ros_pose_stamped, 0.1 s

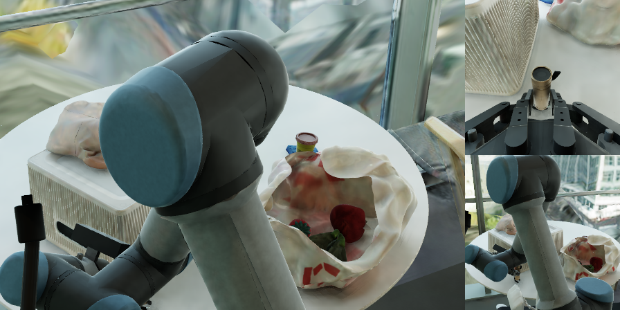R 386 271 65, 53 -55 -64, -72 -70 0, 24. Camera -566 323 939, 82 -19 -55, -23 -97 0
pose: {position: {x: 0.3855, y: 0.2710, z: 0.0654}, orientation: {x: 0.835, y: -0.354, z: 0.389, w: 0.164}}
gripper: {position: 0.0243}

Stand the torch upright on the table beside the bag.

pose: {position: {x: 0.3851, y: 0.2719, z: 0.0478}, orientation: {x: 0.834, y: -0.354, z: 0.389, w: 0.164}}
gripper: {position: 0.0001}
